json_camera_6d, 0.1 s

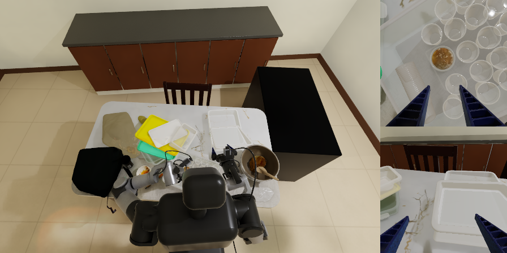R 206 138 1270, -23 -68 70, 97 -18 14, 103. L -53 308 1256, 25 19 95, 66 69 -31, 47. Camera 1330, 0 -52 -85
{"right": {"position": [0.206, 0.138, 1.270], "rotation": [-0.036, -0.713, -0.700, 0.974, -0.183, 0.136], "gripper": 0.103}, "left": {"position": [-0.053, 0.308, 1.256], "rotation": [0.712, -0.701, -0.046, 0.658, 0.688, -0.305], "gripper": 0.047}}

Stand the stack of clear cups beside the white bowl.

{"right": {"position": [0.206, 0.138, 1.270], "rotation": [-0.036, -0.713, -0.700, 0.974, -0.183, 0.136], "gripper": 0.103}, "left": {"position": [-0.058, 0.303, 1.264], "rotation": [0.696, -0.718, 0.005, 0.701, 0.677, -0.225], "gripper": 0.047}}
